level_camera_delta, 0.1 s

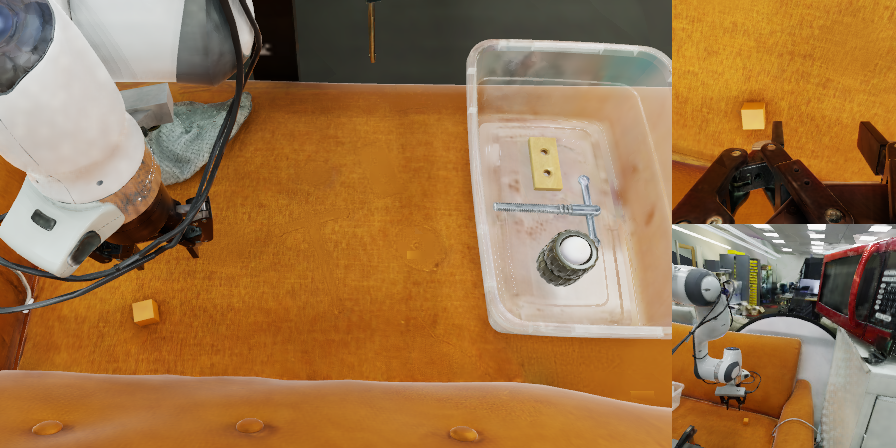R -196 554 244, -1 100 5, 97 0 22, 58. Camera 675, 0 89 45, 100 0 0

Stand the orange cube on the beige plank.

R452538469496496497499
